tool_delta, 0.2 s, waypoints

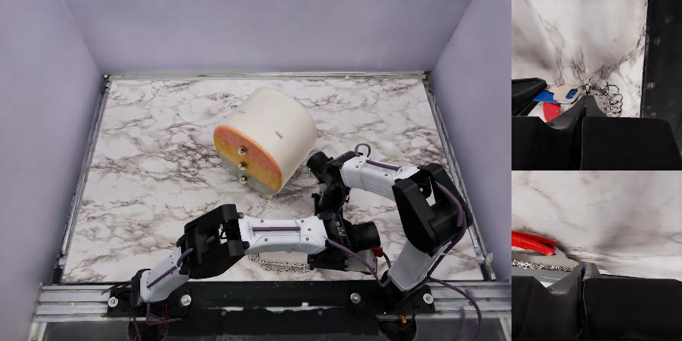R 168 937 322, -18 95 -26, 98 14 -16, 3. L 152 932 267, 15 98 8, -14 11 -98, 2. Camera 965, 0 87 49, 100 0 0

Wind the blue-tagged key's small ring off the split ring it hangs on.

R501502502498500500497 L500499500501499500498
